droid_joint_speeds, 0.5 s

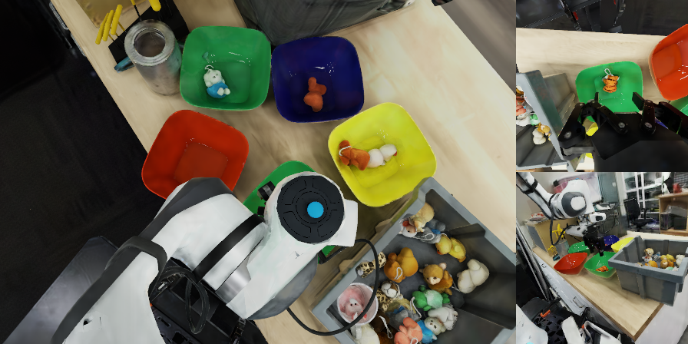R joints -11 -1 5 -145 1 145 11, 456 -49 142, -1 1 -100, 32 95 1, 77. Camera 394 -31 863, 15 11 -98, 58 -82 0

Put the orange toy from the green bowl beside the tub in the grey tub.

[0.00, 0.06, 0.00, -0.01, -0.01, 0.08, 0.01, 0.12]
